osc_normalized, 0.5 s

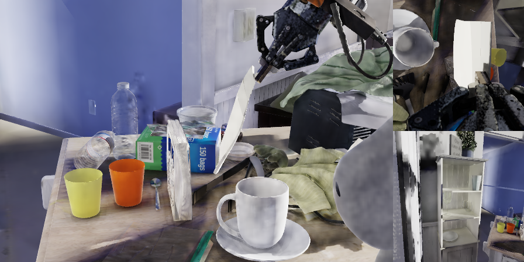R 311 -298 315, 51 25 -82, 76 33 57, 2. Camera -18 543 516, 45 -83 -32, -88 -47 0

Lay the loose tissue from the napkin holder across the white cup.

[-0.097, 0.025, -0.119, 0.041, -0.076, -0.031, 1.00]
